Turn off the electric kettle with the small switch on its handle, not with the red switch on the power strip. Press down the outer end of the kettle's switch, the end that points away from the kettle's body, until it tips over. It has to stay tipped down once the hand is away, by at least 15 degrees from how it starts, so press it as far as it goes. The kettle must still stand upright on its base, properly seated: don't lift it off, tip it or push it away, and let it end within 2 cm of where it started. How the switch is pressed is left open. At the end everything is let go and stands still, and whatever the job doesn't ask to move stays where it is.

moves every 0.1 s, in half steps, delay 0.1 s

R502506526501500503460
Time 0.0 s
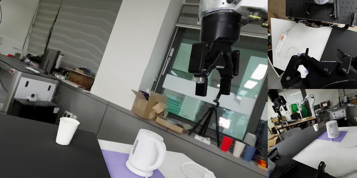C501 R542493342529595508423528443088e605393256

R504512552501502507460
R508518579502502510460
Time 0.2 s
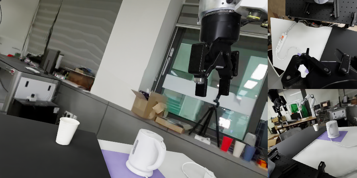C501 R542494344527596509422527444075e604393257

R512522597502502510460
R514524602500500509460
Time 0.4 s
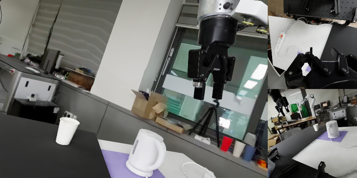C501 R542495350524597509420525445057e602392259

R511524603500500509460
R509522604500500509460
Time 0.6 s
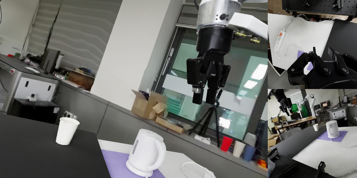C501 R543497357521597509419522446038e600391263

R506520605501498507461
R508522606501498507471
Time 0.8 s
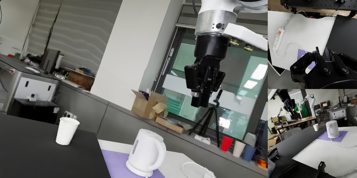C501 R544499364518598510418520447020e598390267

R507524607502498510480
R508524606502498510489
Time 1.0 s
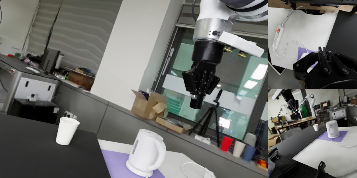C501 R544501370515598511417518447001e596389272

R508526606502498510500
R508528606501498507500
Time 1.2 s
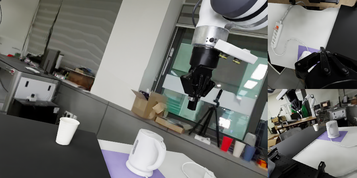C501 R545503377511599511416516448000e594388277

R508530606501498507500
R507532607501498507500
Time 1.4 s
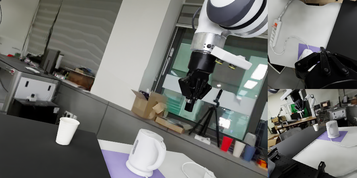C501 R545505384509599512415514449000e592388283

R509534608502500510500
R508536606502500510500
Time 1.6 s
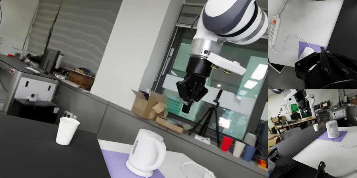C501 R546507391507599513415512449000e590388289

R507540603501500512500
R503542601501500512500
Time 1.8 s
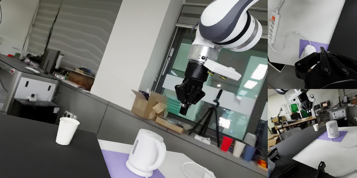C501 R547510398504599514414511450000e589389295

R502544600501498512500
R502548600501498512500
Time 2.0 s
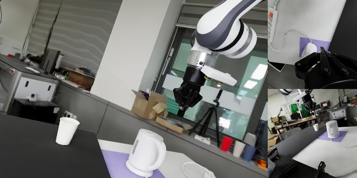C501 R547513405501599514413508451000e587390301

R501548593499498511500
R501544584499500511500
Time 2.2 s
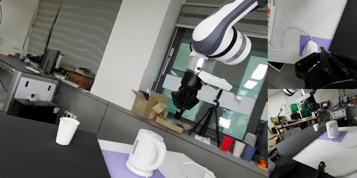C501 R548517411499599515413506451000e586392307

R500538572500500509500
R500532561500498509500
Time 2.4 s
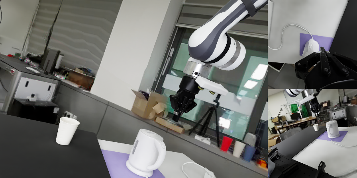C501 R548520416497599515413504452000e585394312

R501526550501498507500
R501522541
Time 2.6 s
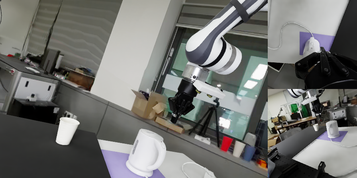C501 R548522419495599515412503452000e584395315

R500518534
R500516530
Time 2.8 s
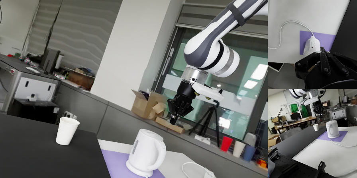C501 R548523420494599515412502452000e584396317

R500514530500498504500
R501514528
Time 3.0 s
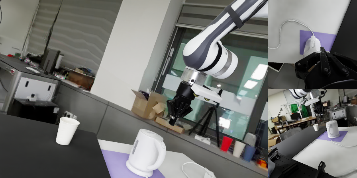C501 R548524422494599515412502452000e583397319

R503514529
R501510523
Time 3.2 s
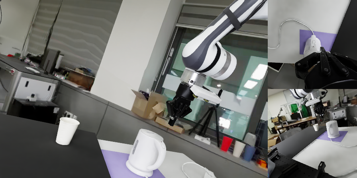C501 R548525423494599515412502452000e583398320

R500508518
R500504513
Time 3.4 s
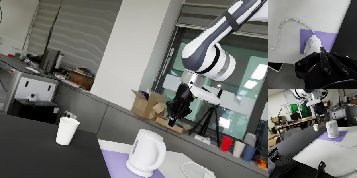C501 R548526424493599515412502452000e583398321

R501502512
R501500512
